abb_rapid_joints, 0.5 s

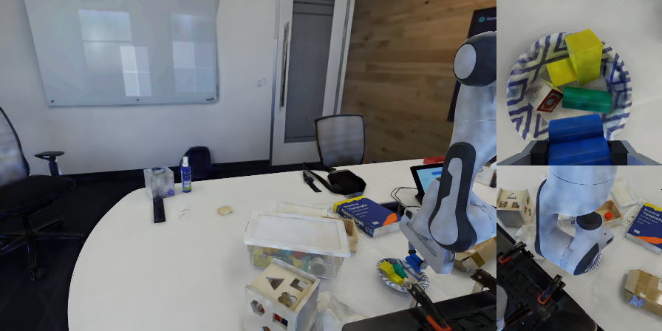R joints -15 47 -9 -143 -29 197 -25, 389 -125 93, 11 -1 -99, 97 -21 11, 42. Camera -147 603 660, 89 -28 -35, -29 -96 2
MoveAbsJ [-14.8,46.6,-8.9,-142.7,-28.7,197.2,-25.0], vmax, fine, tool0;
g_MoveTo 41.7;

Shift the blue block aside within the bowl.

MoveAbsJ [-15.1,47.0,-8.5,-141.8,-28.8,196.3,-25.3], vmax, fine, tool0;
g_MoveTo 37.6;
